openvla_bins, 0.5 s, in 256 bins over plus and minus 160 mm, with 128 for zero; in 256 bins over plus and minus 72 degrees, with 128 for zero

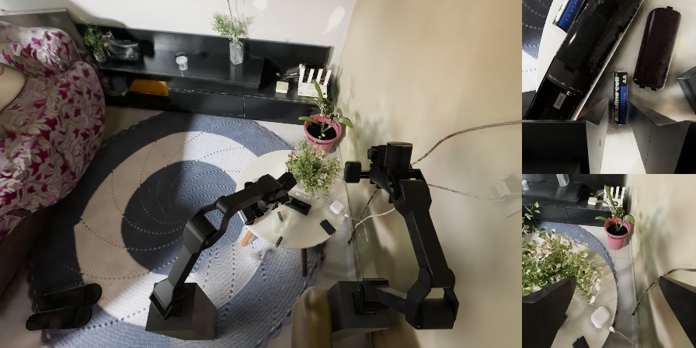R 336 -23 853, -1 -27 96, 100 1 1, 86. L 5 137 1049, -14 35 93, 86 -42 29, 19. Camera 959, 2 -56 -83

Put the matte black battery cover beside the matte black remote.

93 172 153 99 140 153 226 94 93 70 128 127 128 117
